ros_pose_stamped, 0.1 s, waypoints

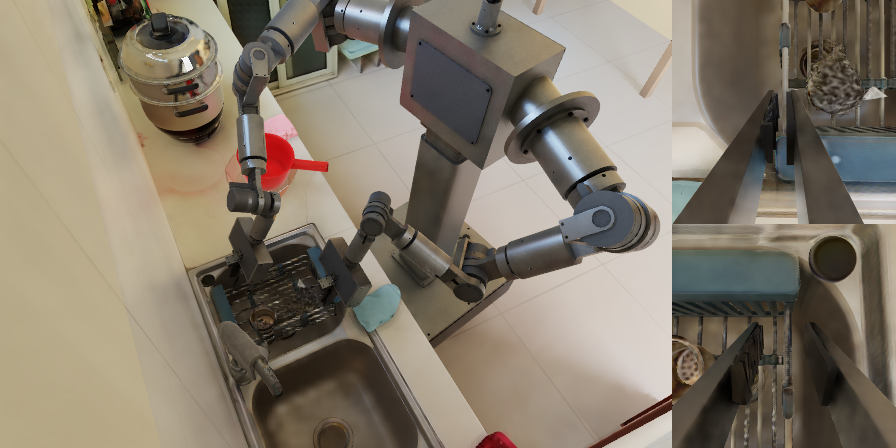R 701 -108 12, 46 -9 -88, -19 -98 0, 29. L 538 103 18, 41 -7 -91, -18 -98 0, 6. Base. Camera 899 628 1228, -36 -48 -80, -80 60 0
right_pose: {position: {x: 0.7011, y: -0.1084, z: 0.0122}, orientation: {x: 0.965, y: -0.091, z: 0.243, w: 0.023}}
right_gripper: {position: 0.0293}
left_pose: {position: {x: 0.5384, y: 0.1034, z: 0.0181}, orientation: {x: 0.972, y: -0.091, z: 0.214, w: 0.018}}
left_gripper: {position: 0.0056}
base: {forward: 0.0000, left: 0.0000, turn_left: 0.000}

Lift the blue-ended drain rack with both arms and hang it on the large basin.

right_pose: {position: {x: 0.7019, y: -0.1089, z: 0.0090}, orientation: {x: 0.965, y: -0.091, z: 0.243, w: 0.024}}
right_gripper: {position: 0.0282}
left_pose: {position: {x: 0.5393, y: 0.1016, z: 0.0153}, orientation: {x: 0.973, y: -0.089, z: 0.214, w: 0.019}}
left_gripper: {position: 0.0256}
